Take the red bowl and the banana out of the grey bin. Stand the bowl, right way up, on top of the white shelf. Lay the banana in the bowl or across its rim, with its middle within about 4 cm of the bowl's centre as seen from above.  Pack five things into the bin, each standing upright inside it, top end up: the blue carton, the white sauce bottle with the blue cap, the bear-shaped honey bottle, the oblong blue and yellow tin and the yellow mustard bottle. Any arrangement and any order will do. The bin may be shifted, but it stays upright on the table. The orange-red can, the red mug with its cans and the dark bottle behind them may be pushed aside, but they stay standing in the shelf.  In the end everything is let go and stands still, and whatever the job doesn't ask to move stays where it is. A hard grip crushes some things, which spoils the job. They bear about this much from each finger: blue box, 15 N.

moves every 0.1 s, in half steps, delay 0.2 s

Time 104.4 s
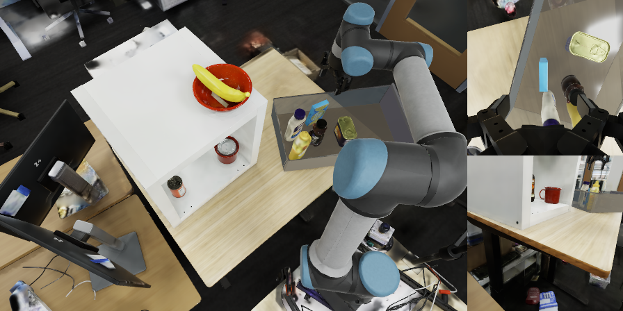C563 R585715429500600500543500410085

hold
hold
hold
hold
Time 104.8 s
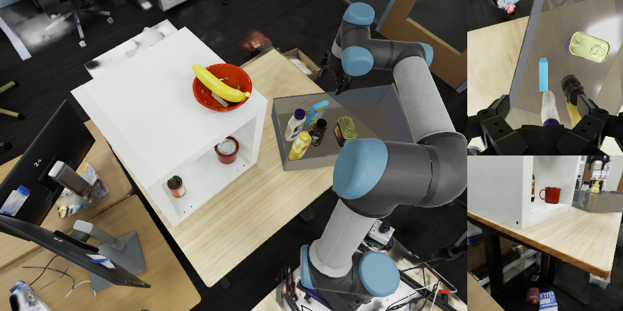C563 R585715429500600500543500410085

hold
hold
hold
hold
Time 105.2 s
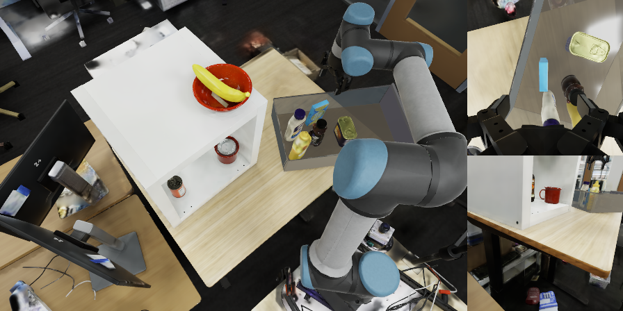C563 R585715429500600500543500410085

done
